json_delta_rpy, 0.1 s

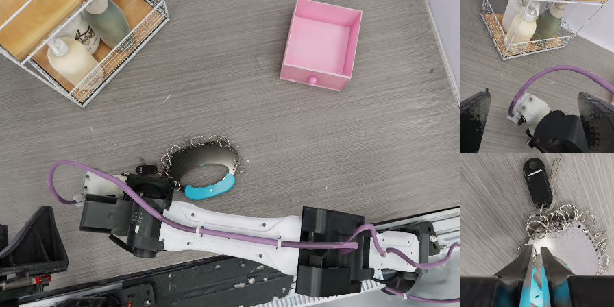R 234 146 45, 49 14 -86, 81 -44 39, 10. L 185 292 309, 99 4 -14, 10 -89 44, 85. Camera 149 21 745, 16 -4 -99, -21 -98 1

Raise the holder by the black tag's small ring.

{"right": {"position": {"x": 1.5, "y": 1.1, "z": -2.2}, "rotation": {"roll": 0.1, "pitch": 0.0, "yaw": 0.3}}}
